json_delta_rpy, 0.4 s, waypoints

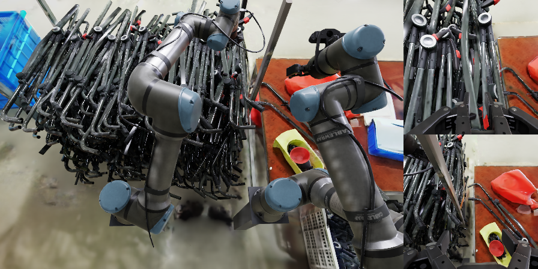R 372 -370 626, 49 -2 -87, -2 -100 1, 88. L 737 -153 444, 37 -13 -92, -12 -99 9, 28. Camera -181 7 1240, 46 -2 -89, -1 -100 1

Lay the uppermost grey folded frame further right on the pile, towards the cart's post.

{"left": {"position": {"x": -1.2, "y": 1.9, "z": 2.6}, "rotation": {"roll": 0.0, "pitch": 0.1, "yaw": -0.1}}}
